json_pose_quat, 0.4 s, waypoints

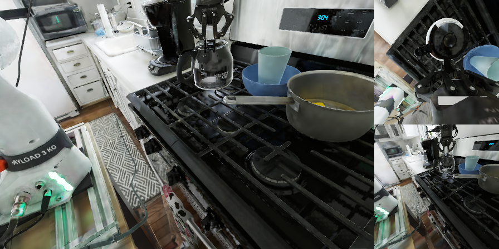R 512 0 189, -1 4 -100, 76 -65 -3, 23. Camera 152 -463 356, 36 70 -61, 83 -54 -13
{"arm": {"position": [0.512, 0.000, 0.189], "rotation": [0.019, -0.908, -0.418, -0.003], "gripper": 0.023}}

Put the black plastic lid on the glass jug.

{"arm": {"position": [0.513, 0.000, 0.190], "rotation": [0.023, -0.908, -0.417, -0.004], "gripper": 0.000}}
